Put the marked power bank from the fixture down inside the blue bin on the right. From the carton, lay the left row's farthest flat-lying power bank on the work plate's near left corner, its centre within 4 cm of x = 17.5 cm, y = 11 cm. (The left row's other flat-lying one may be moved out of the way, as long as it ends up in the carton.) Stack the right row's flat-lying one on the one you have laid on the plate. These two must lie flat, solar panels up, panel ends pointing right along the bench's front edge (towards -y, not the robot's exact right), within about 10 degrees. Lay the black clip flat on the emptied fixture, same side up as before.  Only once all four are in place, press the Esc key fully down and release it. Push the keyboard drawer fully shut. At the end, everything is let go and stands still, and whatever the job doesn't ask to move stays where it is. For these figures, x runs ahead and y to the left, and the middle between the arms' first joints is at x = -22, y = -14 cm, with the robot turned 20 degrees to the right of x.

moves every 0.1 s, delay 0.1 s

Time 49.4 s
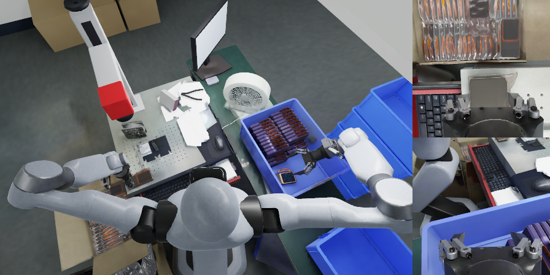C562 R596755345433574491489502599085e629656275 L396803337499600503458497591067e377652292

L500500502500501500517
L500500502500500500515
L501499501500500500505
hold
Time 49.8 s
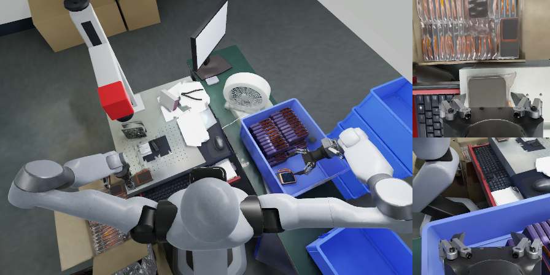C562 R596755345433574491489502599085e629656275 L396804337499600503458497591082e377651292

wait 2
L501477500
L501454500
L484469504500499505460
L468496503499497509460e511490510
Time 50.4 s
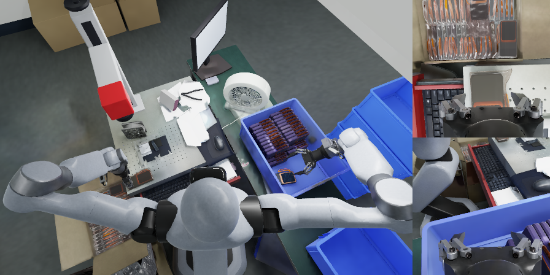C562 R596755345433574491489502599085e629656275 L396793338498600502458497591078e381644289

L463508502498496510460e507498520
L476505502499498507460
L477505503499498507460
L469507504498497509471
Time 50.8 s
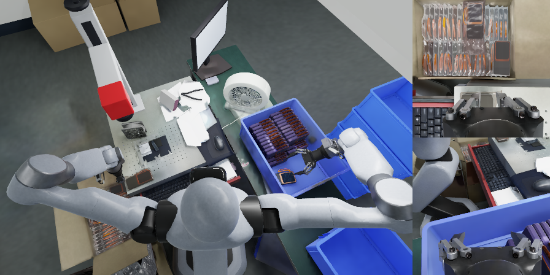C562 R596755345433574491489502599085e629656275 L384795338487599500455494589020e384643293

L463508505498497511489
L477505503499498507500e508500519
L479509503499498507500e509503526
L471514504498497511500
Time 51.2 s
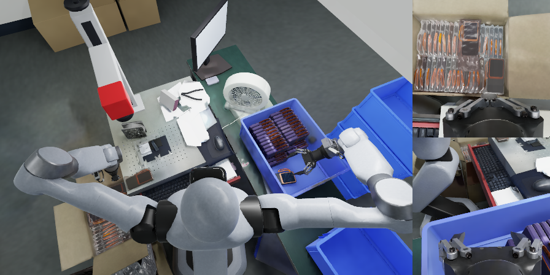C562 R596755345433574491489502599085e629656275 L373797339475597497452491587000e385645301

L469517504497496512500
L475523506502500505500e501515523
L479529507507503499500e495515511
L479524501506502499500
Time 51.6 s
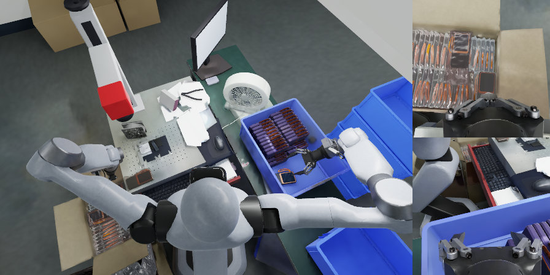C562 R596755345433574491489502599085e629656275 L363805342466594498452484586000e385650310

L486527502507503497500
L490532505510505495500
L491534501509504495500
L493535501509504496500e483528495
